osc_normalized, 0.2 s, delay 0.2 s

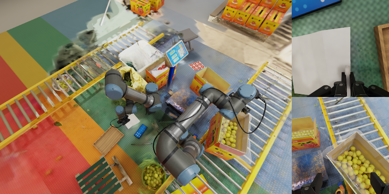R 374 -287 686, 48 1 -88, 0 -100 0, 87. L -336 201 85, 0 0 -100, -98 -22 0, 9. Camera -381 -426 1534, 23 47 -85, 90 -44 0

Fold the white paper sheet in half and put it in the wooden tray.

[0.000, 0.000, 0.000, 0.000, 0.000, 0.000, -0.99, -0.017, 0.007, 0.250, 0.002, 0.007, -0.043, 1.00]
